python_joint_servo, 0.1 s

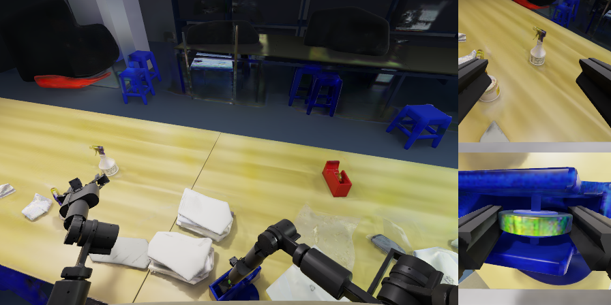R joints -63 100 46 -48 25 63 0, 411 -4 70, 3 28 -96, 57 -79 -21, 57. L joints -90 -109 95 -104 59 48 -49, 647 523 364, 79 47 -40, 55 -83 11, 76. Torso joints 355. Base. Camera 118 1 962, 76 0 -66, -1 -100 -1
right.servo_j([-1.098, 1.739, 0.809, -0.834, 0.434, 1.098, 0.007])
right.gripper.move(0.057)
left.servo_j([-1.568, -1.910, 1.658, -1.812, 1.034, 0.846, -0.850])
left.gripper.move(0.076)
torso.move(0.355)
base.move(0.000, 0.000, 0.000)

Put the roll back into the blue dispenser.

right.servo_j([-1.085, 1.750, 0.819, -0.803, 0.437, 1.103, 0.000])
right.gripper.move(0.048)
left.gripper.move(0.077)
base.move(0.000, 0.000, 0.002)
